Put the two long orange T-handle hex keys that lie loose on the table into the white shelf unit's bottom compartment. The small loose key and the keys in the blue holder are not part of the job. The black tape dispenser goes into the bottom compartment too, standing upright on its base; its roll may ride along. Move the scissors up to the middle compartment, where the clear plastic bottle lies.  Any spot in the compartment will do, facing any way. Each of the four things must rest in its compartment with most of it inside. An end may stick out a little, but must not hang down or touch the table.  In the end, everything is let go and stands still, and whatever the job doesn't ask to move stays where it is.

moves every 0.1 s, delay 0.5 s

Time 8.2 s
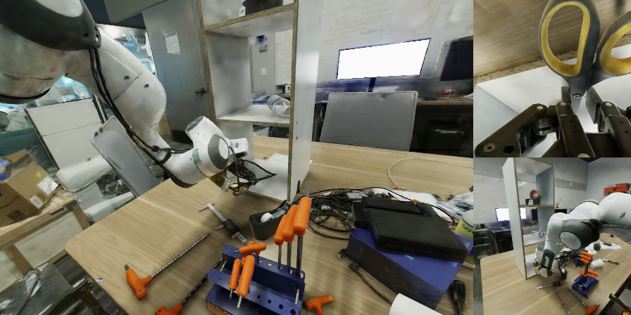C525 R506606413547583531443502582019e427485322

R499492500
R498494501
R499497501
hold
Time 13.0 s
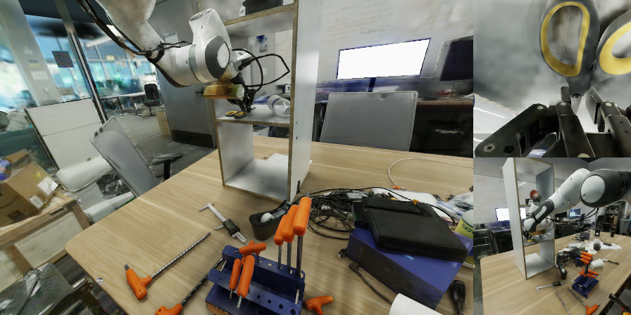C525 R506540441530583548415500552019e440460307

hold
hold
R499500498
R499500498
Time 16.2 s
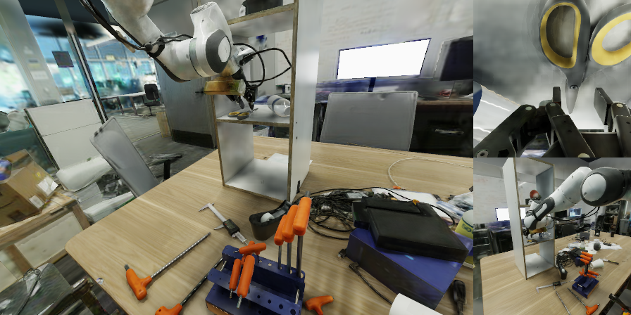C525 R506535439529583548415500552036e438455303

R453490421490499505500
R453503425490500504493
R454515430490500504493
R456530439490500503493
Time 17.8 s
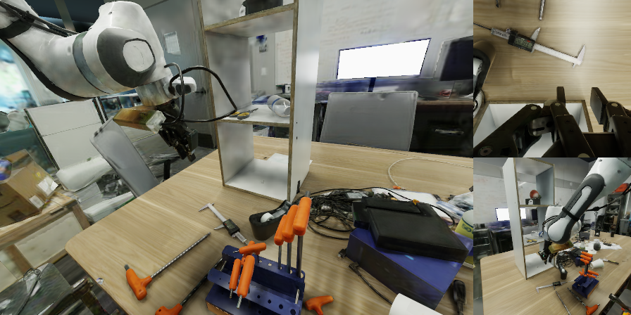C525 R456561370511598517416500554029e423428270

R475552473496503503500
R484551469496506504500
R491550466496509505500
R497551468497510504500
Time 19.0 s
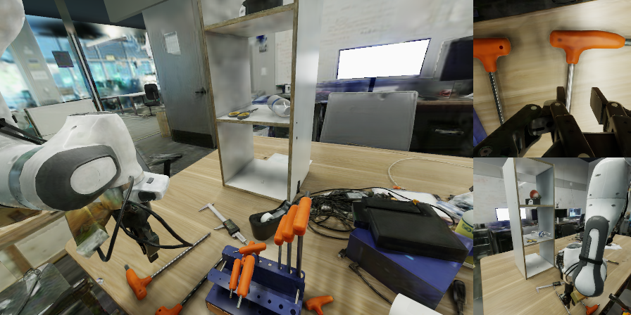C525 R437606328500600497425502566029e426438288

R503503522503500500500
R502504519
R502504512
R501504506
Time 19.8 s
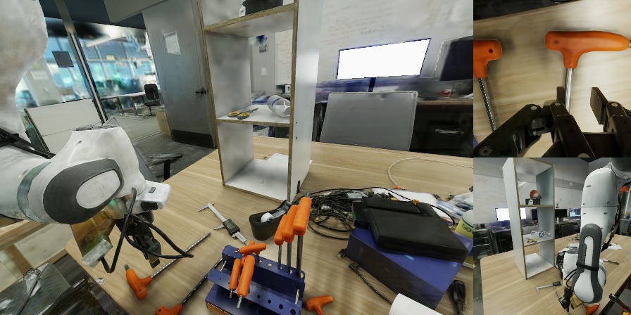C525 R436608332500600499425501567029e427441293

R500498499
R500498499
R500498499
R500498499
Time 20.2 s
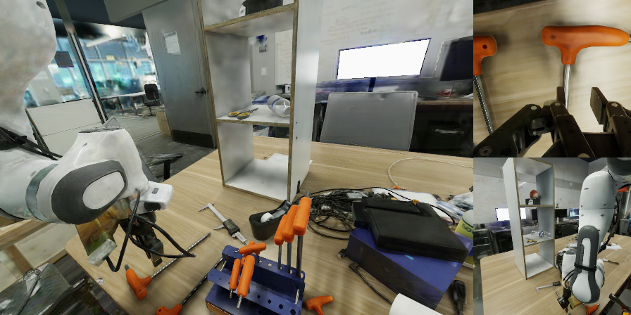C525 R437609332500600499426500567029e428443295

R500498499
R500498499
R501506496
R503514494500501500500
R503520493
R504524494
R503525496
R502525499
R502522502
R502519503
R502515503
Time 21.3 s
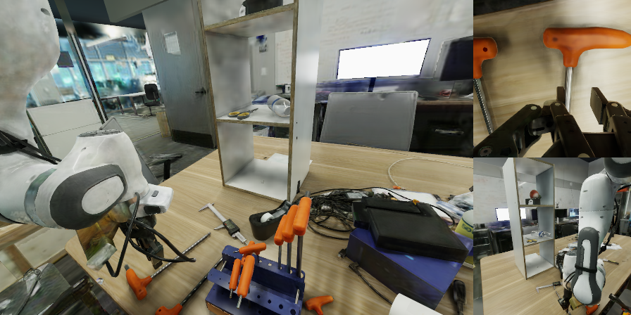C525 R437612331500600500426500567029e428444297

R502511503
R502508503
R502506503
R502506502
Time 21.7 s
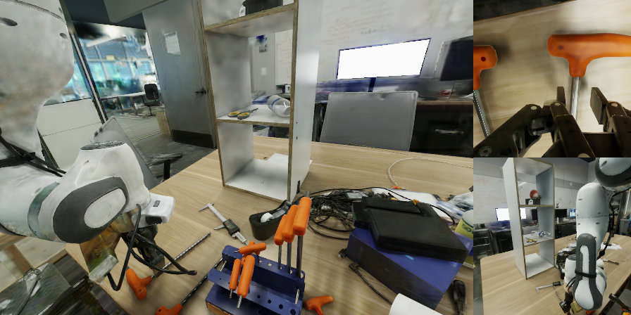C525 R437617330500600500426500568029e430448300

R502505501
R501505501
R500503500
hold
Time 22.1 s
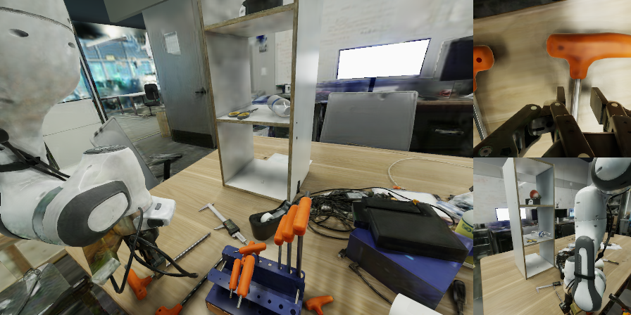C525 R437618330500600500426500568029e430450302

hold
hold
hold
hold
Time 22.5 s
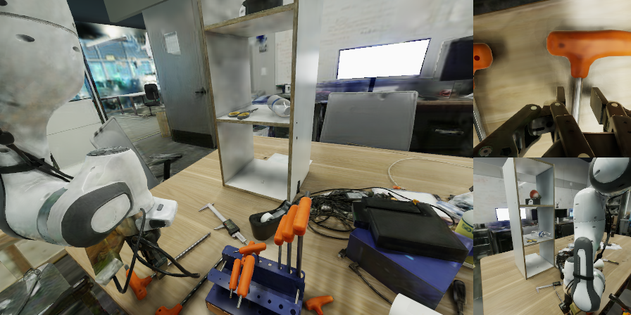C525 R438619331500600499426500568029e430451303

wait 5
R500498500500500500471
R500498500500500500471
R500498500500500500475
R500498500500500500484
R500498500500500500490
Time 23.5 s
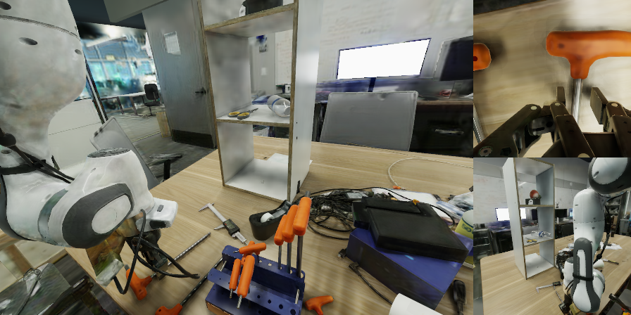C525 R438620331500600499426500567029e431451303

R500499500500500500490
R500499500500500500490
hold
hold
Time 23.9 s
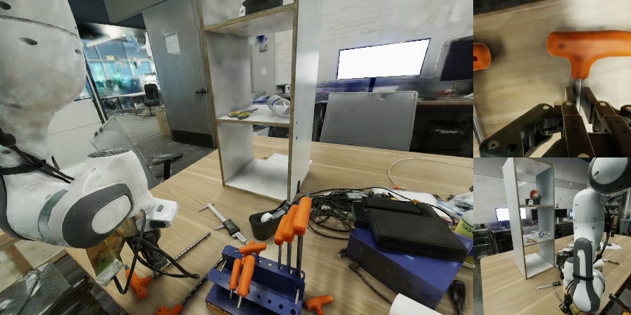C525 R438620331500600499426500567011e430451303

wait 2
R500489500
R500480500
R500467499
R499457497
R499457495
R499461494
R498473493
R498485493
R498493493
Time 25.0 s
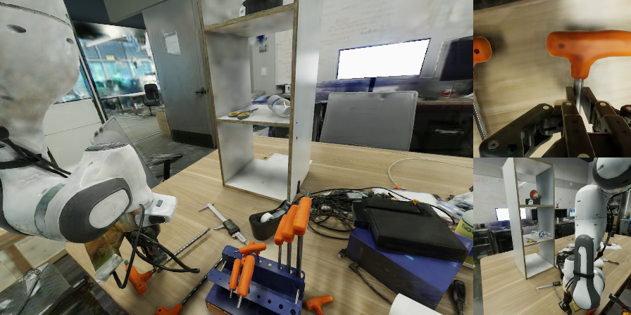C525 R438614332500600501426500568011e429447299

R499498495
R499500496
R500499497
hold
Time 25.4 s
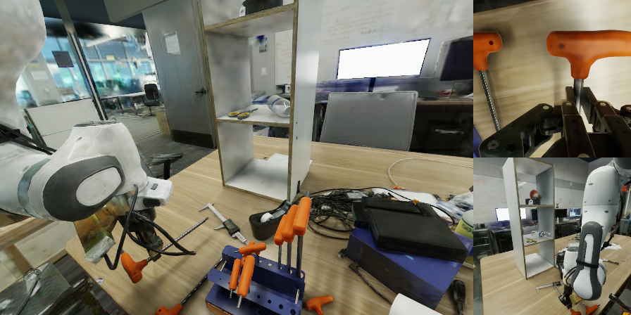C525 R438605332500600501426499567011e427439291

hold
R501499501
hold
hold
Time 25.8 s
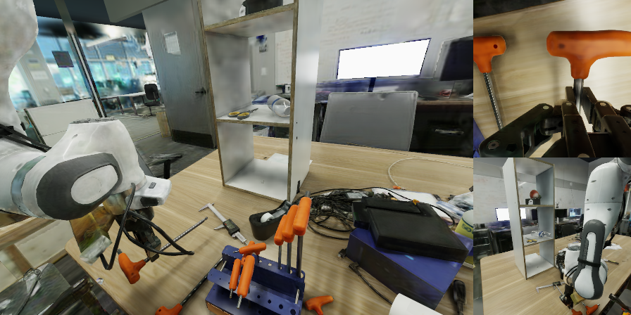C525 R438605330500600500426500567011e427438289

hold
hold
hold
hold
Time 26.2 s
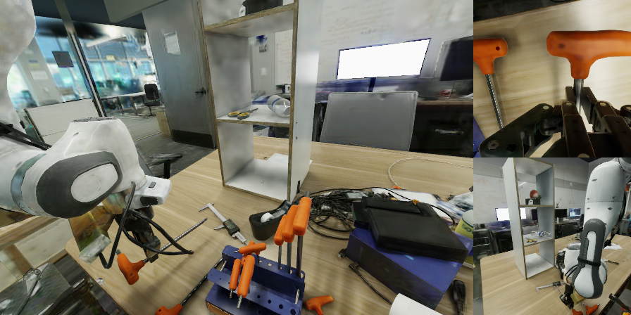C525 R438604330500600499426500567011e427438289

R508498511
R515495521
R527490539
R536486552
R542485561501499499490
R545486565502498499490
R545491566503496497490
R545497566504495496490
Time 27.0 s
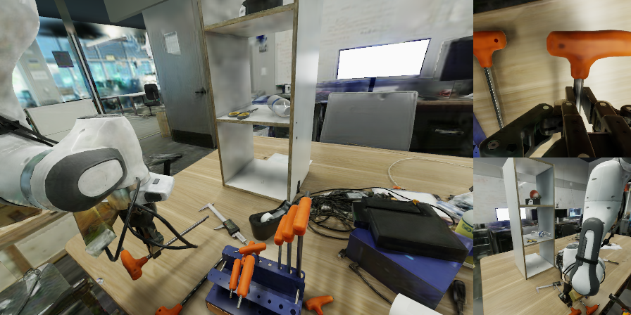C525 R441603335500600499426500567011e428438288

R545505566506493494490
R546510566508491492490
R548515566509489491490
R549517568511489490490
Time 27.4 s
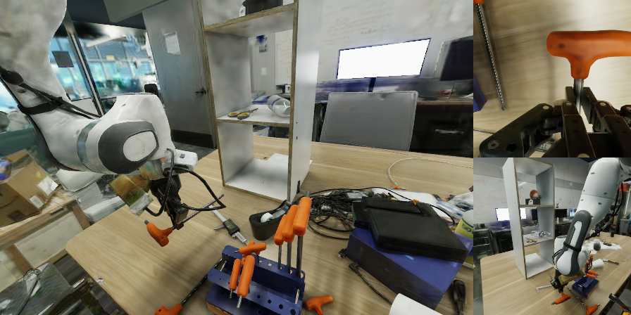C525 R454595354501600502425499566011e430439289

R549520568513490489490
R547522566514491489490
R542525560513493490490
R537526556513494491490
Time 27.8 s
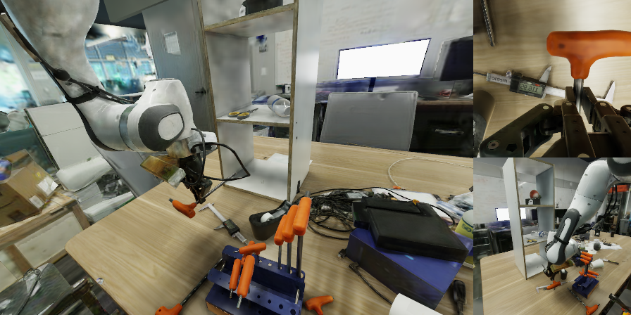C525 R467591372507599510421499561011e434443293

R535527553513495491490
R534527552513496491490
R533528551514497491490
R533529551514497490490
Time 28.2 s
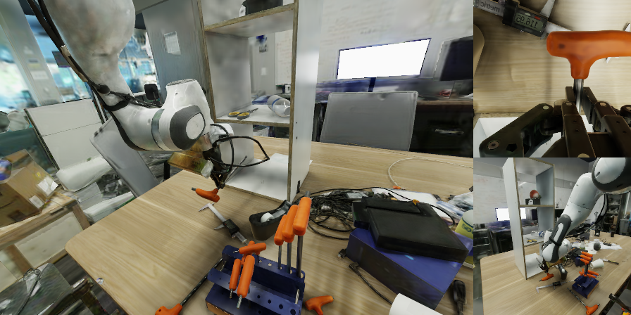C525 R481592390515596523416500555011e438451301

R532530551514497490490
R532531551514497490490
R527530548513497491490
R523530545512497492490
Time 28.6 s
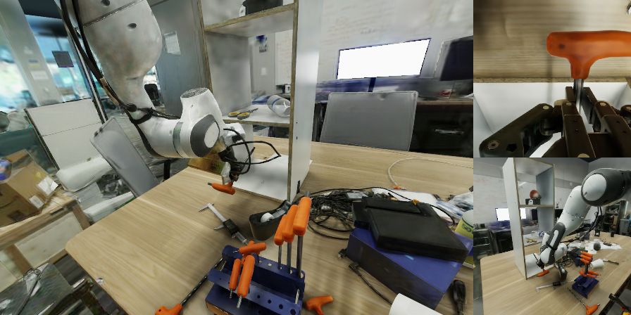C525 R492594404521592534415500553011e442462307

R513529538510498494490
R505529532507498496490
R499529528505498497490
R496529525504499498490
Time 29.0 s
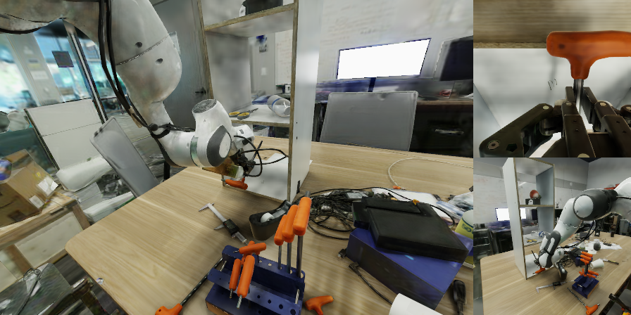C525 R503598417528585545415500553011e445474313

R496531522503499499490
R495533519
R495535516
R494536514
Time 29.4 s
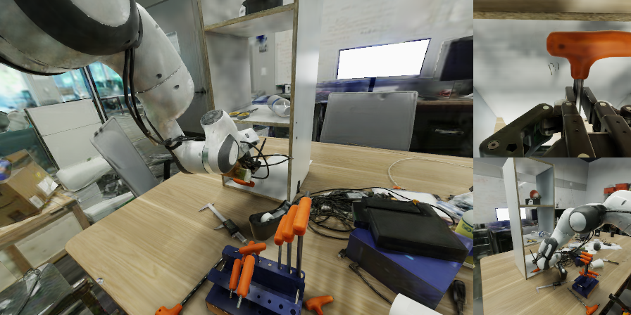C525 R508602426531581550414501552011e447485317

R493534511
R492532508
R491528505
R490527501
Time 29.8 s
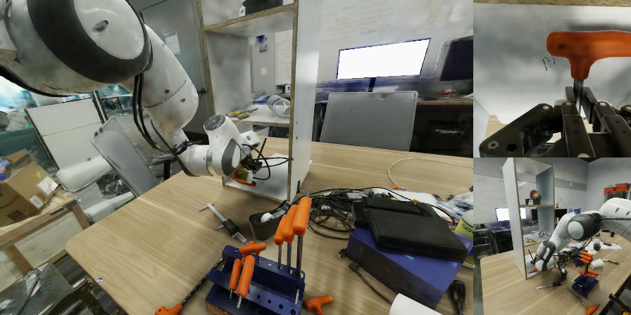C525 R509605431532580551414501551011e448492318

R489527499
R489526497
R489526497
R489526496
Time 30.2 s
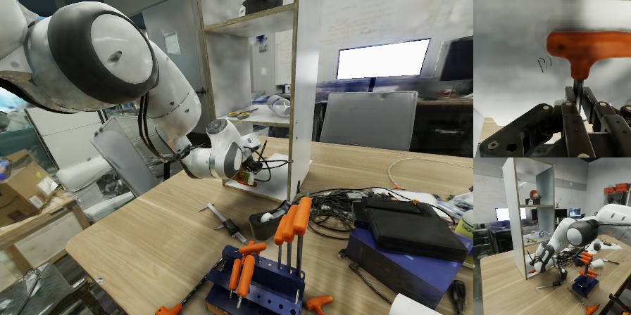C525 R510607434532579552414501551011e448497319

R489525496
R490521495
R493514497
R496505499
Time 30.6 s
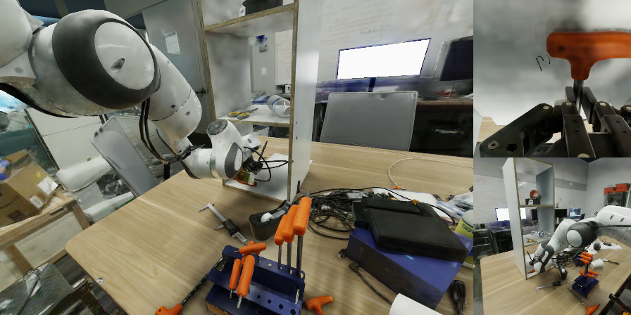C525 R510608435532579553414501551011e448499319

hold
R500497501
R500497501
R500497501
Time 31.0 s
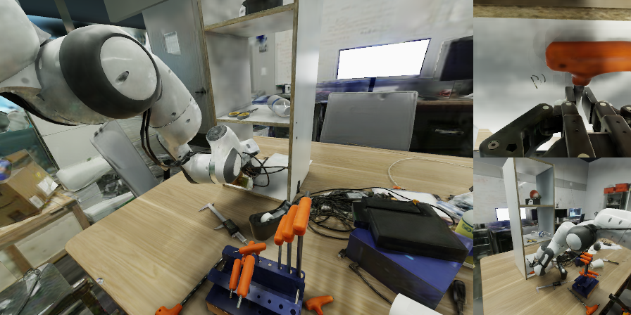C525 R507615434531580551414500551011e447502319

R500497501
R500497501
R500497500
R501497500
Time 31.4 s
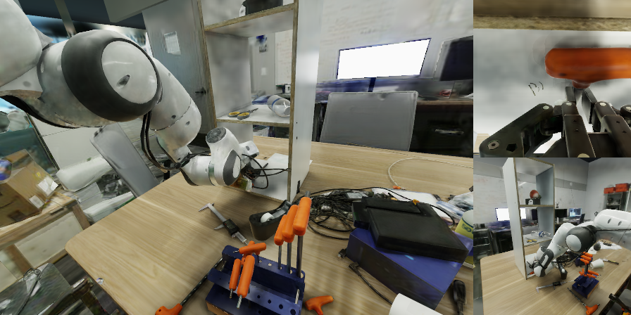C525 R507615434531580551414500551010e447502319

R501497500
R501497499
R501498499500500500524
R500498499500500500524
R500498499500500500523
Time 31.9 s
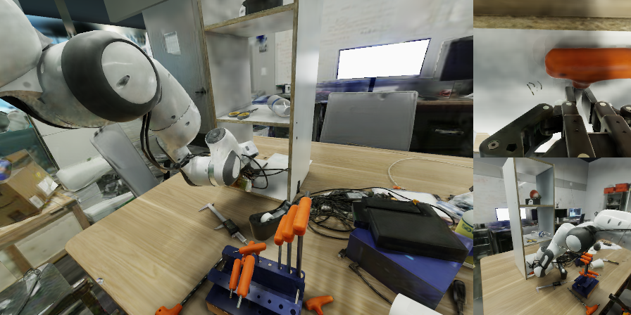C525 R507615434531580552414500551010e447503319

R499500498500500500514
R499501498499500500505
R499501498
R499501498
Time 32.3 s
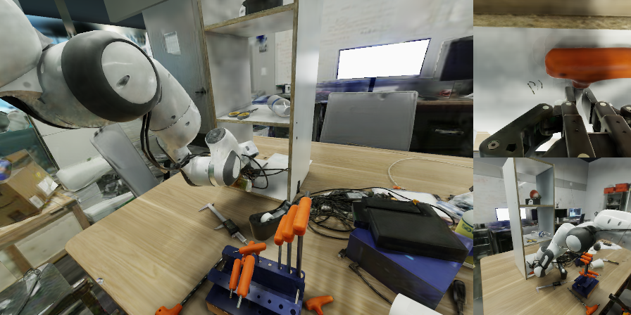C525 R507614434532579553414500551020e447503319

R499501498
R499501498
hold
hold
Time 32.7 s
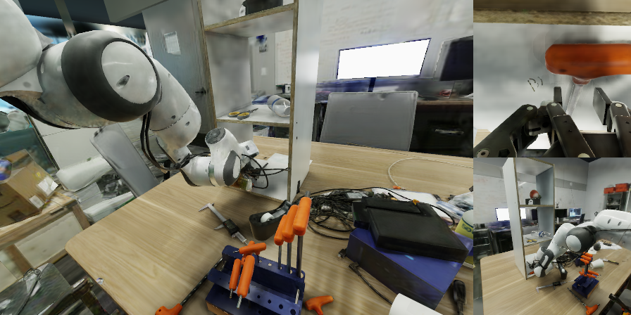C525 R507614434532579553414501551035e447503319

hold
hold
hold
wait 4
R497490495
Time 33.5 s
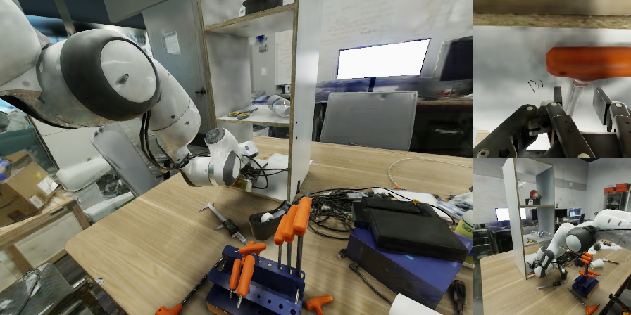C525 R507614434532579552414501551035e447502319

R494479490
R486471476498500501500
R479465462498500502500
R471468446496500503500
R466473433495500504500
R462478425493500504500
R461480421493500504500
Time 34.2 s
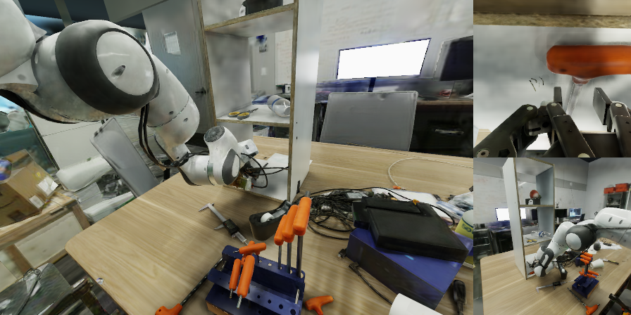C525 R506611432532580551414501551035e446496319

R461482421492500504495
R462483422491501504495
R465484424491502503500
R467486427490503503500
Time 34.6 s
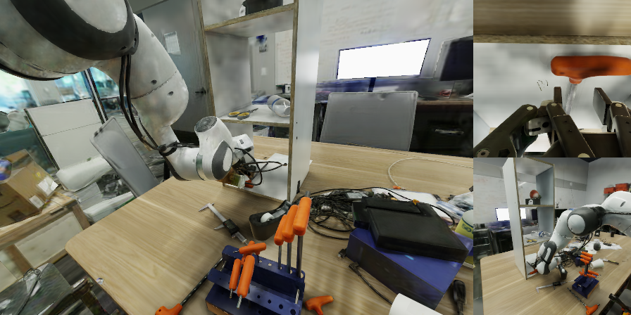C525 R499605417529584547415501552035e443480316

R468488429490504503500
R469491431489504503500
R471492432488504503500
R472492435488504503500
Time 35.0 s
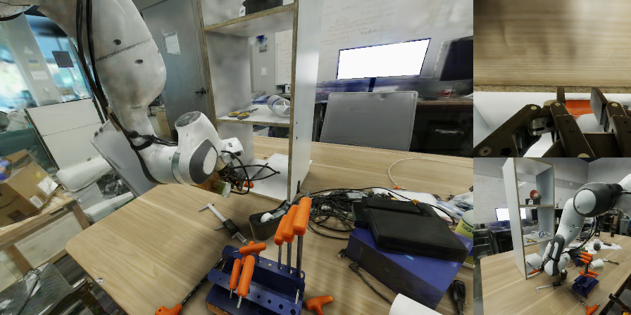C525 R488603393525590536415502553029e438464310

R473491437488504503500
R473491439489504504500
R474490440489504504500
R475490441489503504500
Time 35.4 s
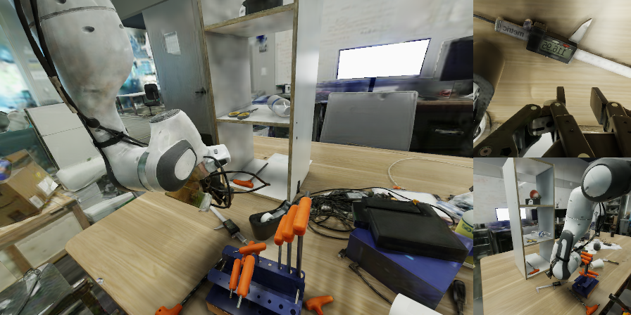C525 R479603369524594523417507556029e431453304

R477489443489502504500
R477489445489501504500
R480498451491501503500
R483508457493500503500
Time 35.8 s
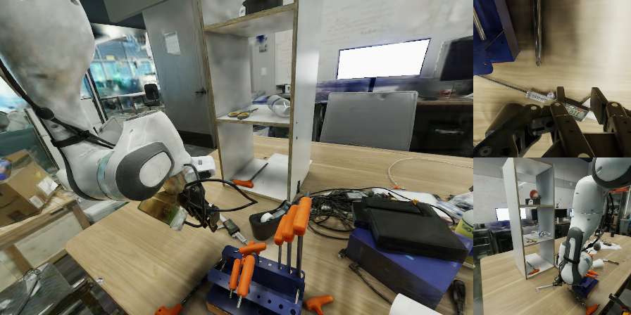C525 R470603345521598507420513558029e424445298

R491515475497500501500
R499519491
R507515509503500499500
R512511519504500498500
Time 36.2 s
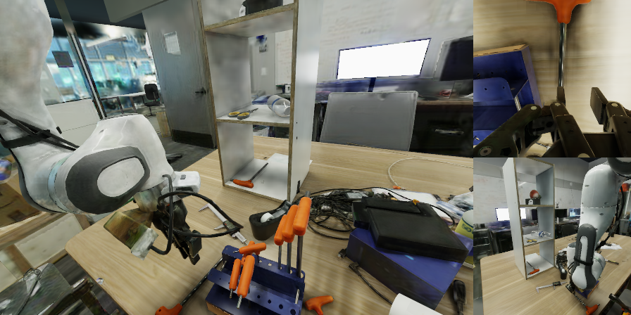C525 R461603322516598491420518558029e419440293

R515507524505500497500
R515504528506499497500
R515503529506499497500
R514503528505499497500
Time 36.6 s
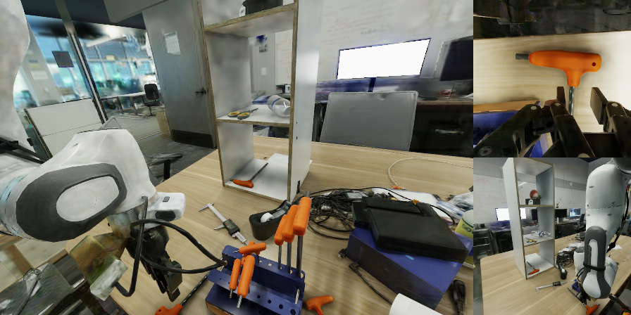C525 R455607308513598484420520557029e419440293

R513503524504499498500
R510503517502499498500
R507503509
R504502503
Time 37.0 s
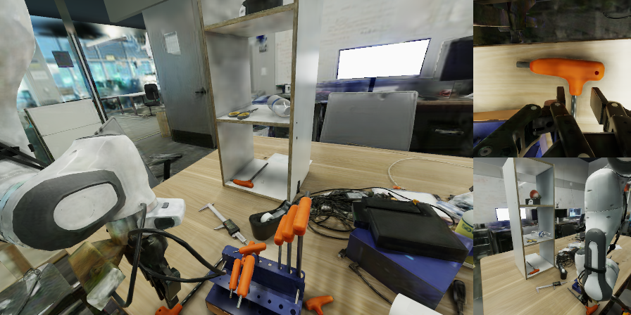C525 R455608308513598485420519557029e420441294

hold
R499499499
R498498499
R498498499
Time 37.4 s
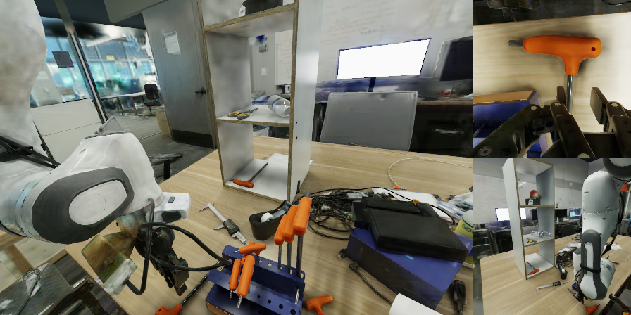C525 R458609314515598488421519558029e420443296

R498498499
R498498499
R498498499
R498498499
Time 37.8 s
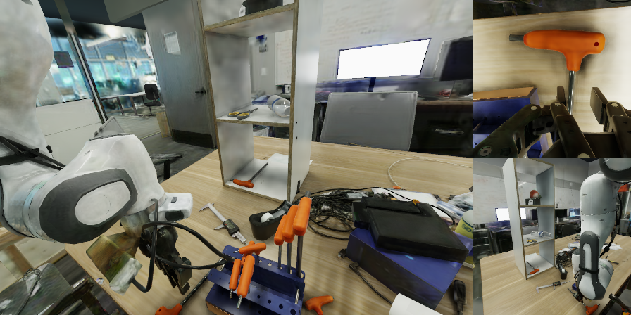C525 R459610314516598488420520557029e420444297

R498498499
R498498499
R501506500
R503514502
R505519501
R508523500
R510525500
R509526500
R508523501
R507521501
R506516501
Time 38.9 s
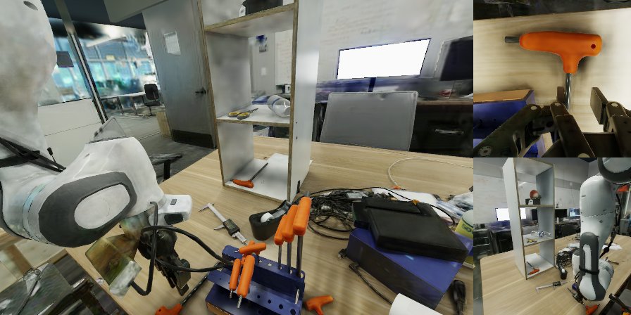C525 R458612314515598488420519557029e422445299

R505512502
R504510502
R503508502
R503508501
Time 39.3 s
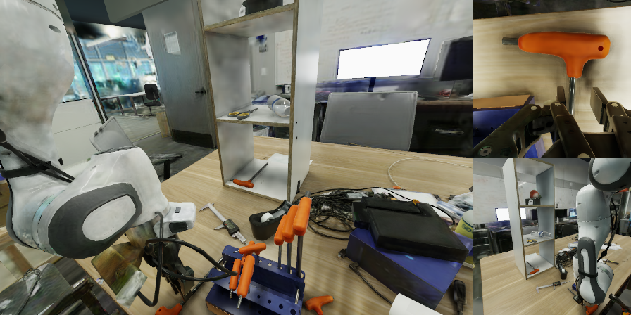C525 R460616314515598488420519557029e424449302

R503508501
R503507501
R503506501
R501504500
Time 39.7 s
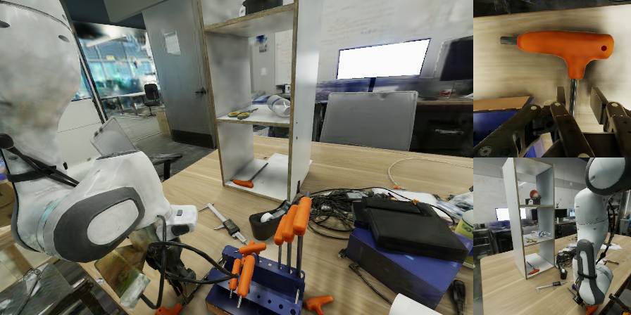C525 R460617314515598488420519557029e425451304

hold
hold
hold
R499498500
R499498500
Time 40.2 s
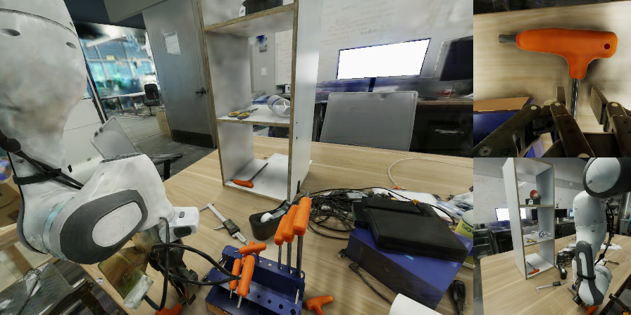C525 R461619314515598488420520557029e425452305

R500498500
R500498500
R500498500
R500498500
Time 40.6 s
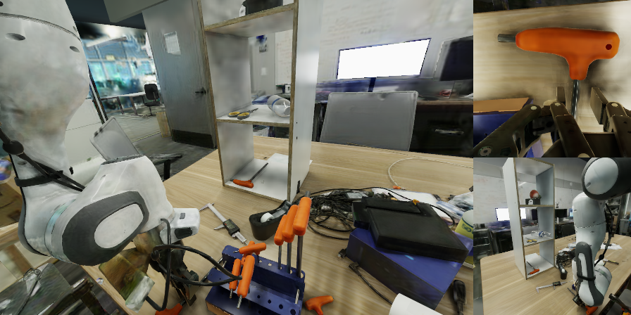C525 R461620314515598488420520557029e425453306

R499498500
R499498500501501500471
R499498500501500500471
R499498500501500501474
R499498499500500501484
R499498499500500501491
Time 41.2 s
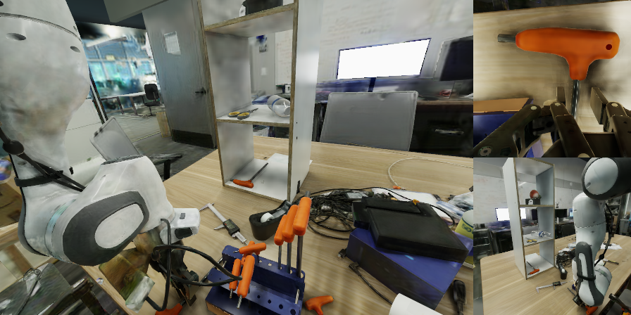C525 R461620314515598488420520557029e426453306

R498498499500500500491
R498499499500500500491
R498499499
hold
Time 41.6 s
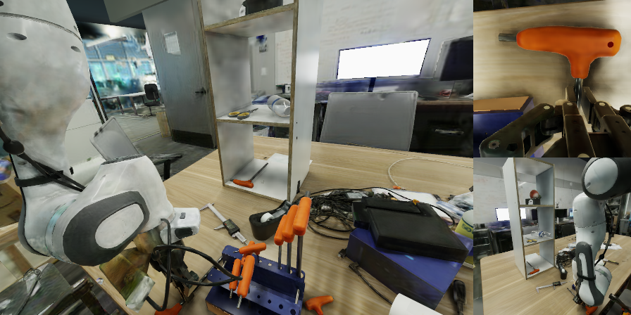C525 R461620314515598488420519557009e426453306

hold
hold
R499491502
R498482503
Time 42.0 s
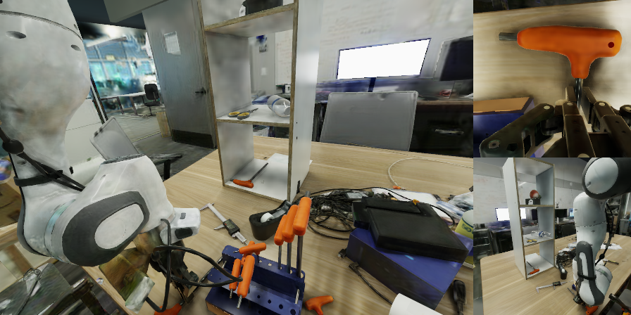C525 R461619314515598488420519557009e426453305

R496469503
R494458503
R492459501
R490463501
R491475499
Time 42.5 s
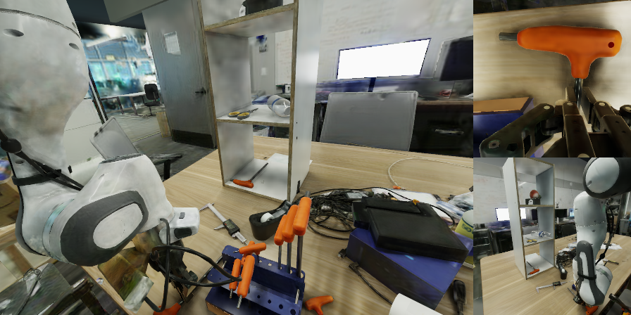C525 R461618315515598489420518558009e425450304

R495486497
R498494497
R501498497
R503499498
